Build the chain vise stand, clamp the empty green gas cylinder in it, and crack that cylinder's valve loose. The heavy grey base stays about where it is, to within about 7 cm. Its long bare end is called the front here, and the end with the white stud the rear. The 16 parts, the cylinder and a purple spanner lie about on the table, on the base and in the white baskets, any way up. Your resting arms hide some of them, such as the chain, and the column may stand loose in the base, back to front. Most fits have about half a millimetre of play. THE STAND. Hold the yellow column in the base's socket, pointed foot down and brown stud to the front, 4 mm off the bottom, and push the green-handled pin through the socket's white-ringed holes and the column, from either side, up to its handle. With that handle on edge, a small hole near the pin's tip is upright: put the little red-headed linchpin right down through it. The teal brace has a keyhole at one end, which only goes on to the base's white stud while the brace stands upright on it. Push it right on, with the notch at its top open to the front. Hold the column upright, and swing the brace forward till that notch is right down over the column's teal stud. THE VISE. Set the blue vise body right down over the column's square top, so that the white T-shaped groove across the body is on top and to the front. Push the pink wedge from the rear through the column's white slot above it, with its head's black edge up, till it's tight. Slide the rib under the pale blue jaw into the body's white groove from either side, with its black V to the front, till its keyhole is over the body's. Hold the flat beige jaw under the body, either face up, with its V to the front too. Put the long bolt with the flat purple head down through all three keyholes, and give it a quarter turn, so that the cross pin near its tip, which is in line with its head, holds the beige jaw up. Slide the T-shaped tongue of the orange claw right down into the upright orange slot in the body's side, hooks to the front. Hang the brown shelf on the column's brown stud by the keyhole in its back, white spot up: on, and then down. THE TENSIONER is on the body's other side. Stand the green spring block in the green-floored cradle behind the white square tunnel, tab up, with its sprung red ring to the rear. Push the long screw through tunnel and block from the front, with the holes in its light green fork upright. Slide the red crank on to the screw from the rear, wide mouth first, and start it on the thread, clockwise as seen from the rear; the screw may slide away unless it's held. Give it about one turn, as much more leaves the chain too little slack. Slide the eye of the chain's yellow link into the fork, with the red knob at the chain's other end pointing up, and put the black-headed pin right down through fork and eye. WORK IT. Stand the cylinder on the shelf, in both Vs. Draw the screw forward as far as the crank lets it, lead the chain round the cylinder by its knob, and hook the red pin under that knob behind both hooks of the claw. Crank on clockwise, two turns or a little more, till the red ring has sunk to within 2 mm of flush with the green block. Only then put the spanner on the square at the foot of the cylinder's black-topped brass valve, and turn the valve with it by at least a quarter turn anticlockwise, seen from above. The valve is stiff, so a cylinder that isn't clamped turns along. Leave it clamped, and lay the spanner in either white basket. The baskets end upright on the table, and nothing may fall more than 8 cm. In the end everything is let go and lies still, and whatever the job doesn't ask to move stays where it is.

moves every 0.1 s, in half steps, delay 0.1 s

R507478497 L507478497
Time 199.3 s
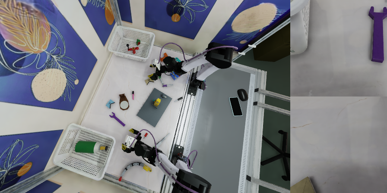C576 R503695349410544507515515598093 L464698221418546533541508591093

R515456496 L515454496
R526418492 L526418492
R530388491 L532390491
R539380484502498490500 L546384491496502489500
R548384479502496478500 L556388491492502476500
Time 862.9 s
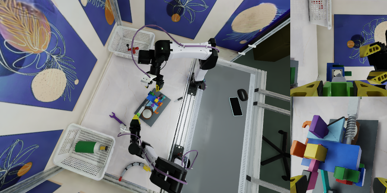C576 R507654296489569428414530542059 L483673260501500600499400500028

L496510512
L497508508
L497504504
hold
hold
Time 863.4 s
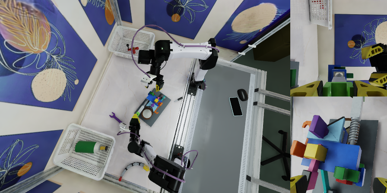C576 R507654296489569428414530542059 L483674261502500600498400500028

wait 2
L503500505500502500490
L505500509500504500490
L506500513
L506500515500504498490
L508500513
L506502513498504498490
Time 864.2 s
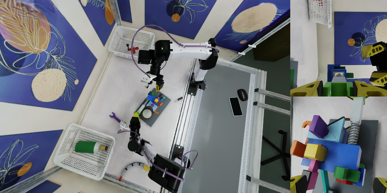C576 R507654296489569428414530542059 L484674264504500600499400500028

L506500513
L506502513
L508500513
L510500514
L507500509
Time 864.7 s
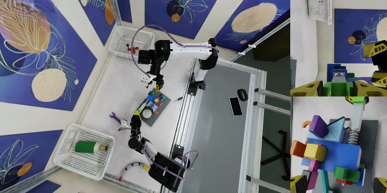C576 R507654296489569428414530542059 L485674266506500600498400500028

L507500509
L507498509
L507498507
L509498510
L511498510
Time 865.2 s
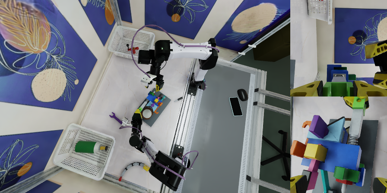C576 R507654296489569428414530542059 L487674269507500600497400500028

L509498508
L509496508
L509496508
L509496506
L506496503
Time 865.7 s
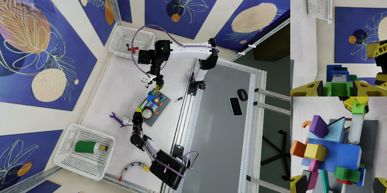C576 R507654296489569428414530542059 L488674271507500600497400500028

L504496499
L503496496
L503496496
L503496496
L503496496
L503496496
L503498496
L503498496
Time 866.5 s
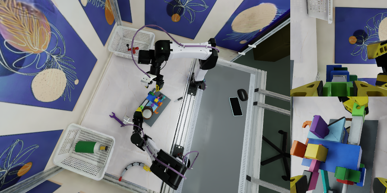C576 R507654296489569428414530542059 L489674272506501600497400501028

hold
hold
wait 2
L506498503
L511498508500502498490
L511498510
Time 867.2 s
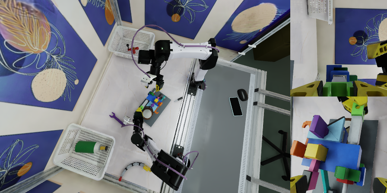C576 R507654296489569428414530542059 L489674271505501600497400501028

L512498512
L510498512
L510498512
L512498514
L514498514
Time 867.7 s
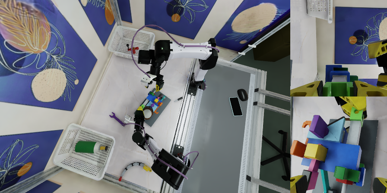C576 R508654296489569428414530542059 L490674274506501600497400501028

L514498516
L510500512
L510500512
L510500514
L510500512
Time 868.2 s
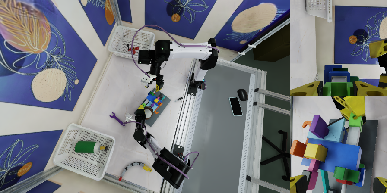C576 R508654296489569428414530542059 L492674276506501600497400501028

L507500507
L505500505
L506500503
L506500503
L506500503
L504500503
L504500501
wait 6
R498490524501508494500 L504500503
R496482548504514490500 L504500503
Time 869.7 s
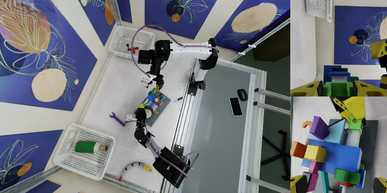C576 R507654296489569429414530542059 L493674277505501600497400501028

R488476573504522488500 L503500505
R486480585504524487500 L501500504
R489498577503524480500
R487516577502522478500 L501500504
R483522576501524480500 L503500505
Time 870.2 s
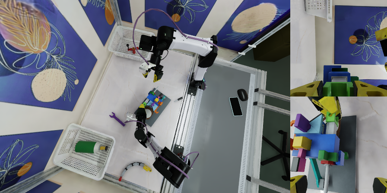C576 R504648311478570433422528555059 L493674277506501600497400501028

R481522582501524484500 L503500505
R486520559500518486500 L501498504
R484520558500518488494 L503500505
R484524562500520488494 L503500505
R477526579500524488500 L503498505
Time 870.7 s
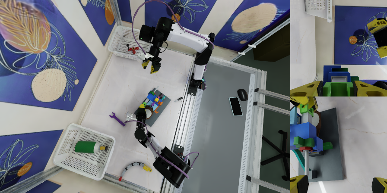C576 R501649325471572437431530566056 L493674278505501600497400501028

R481526564500520490500 L503498505
R479528565501520492500 L503498505
R477528565501520496500 L503498505
R471532580502524498500 L503498505
R471530566502520498500 L503498505
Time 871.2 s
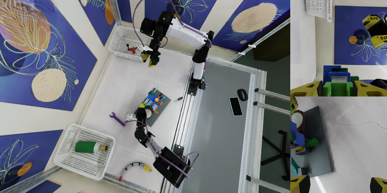C576 R499651338464573442442530575054 L493674278505501600497400501028

R468534572504520501500 L503498505
R464534573506520503500 L503498505
R461536589507522505500 L503498505
R466536571506518503500 L503498505
R465540575508518503500 L503498505
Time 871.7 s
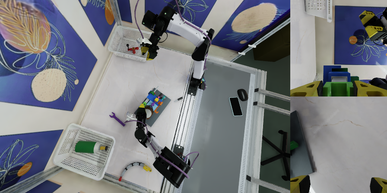C576 R495652352453573451451525584054 L493674278505501600497400501028

R463540577509518506500 L503498505
R459544591511522508500 L503498505
R465542575508518503500 L503498505
R463548577507518505500 L503498505
R459552578509516506500 L504498503
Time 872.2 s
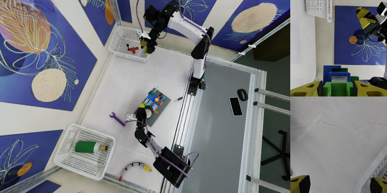C576 R492655365444573461460518590054 L493674278505501600497400501028

R457556590511520508500 L503498505
R463550577509516506500 L503498505
R461556575509516506500 L503498505
R457562576509514506500 L504498503
R456572584509516506500 L504498503
